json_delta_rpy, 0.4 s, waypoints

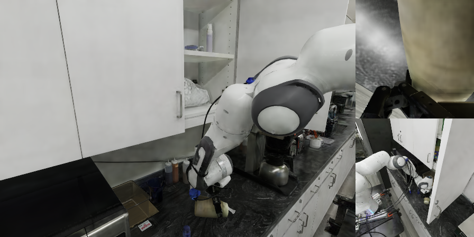R 587 -57 69, -14 -18 -97, 74 -67 1, 77. Camera 147 513 685, 77 -59 -23, -61 -79 -2

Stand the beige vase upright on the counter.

{"arm": {"position": {"x": 0.5, "y": 9.3, "z": -1.0}, "rotation": {"roll": 14.0, "pitch": -9.7, "yaw": 4.0}, "grip": 0.41}}
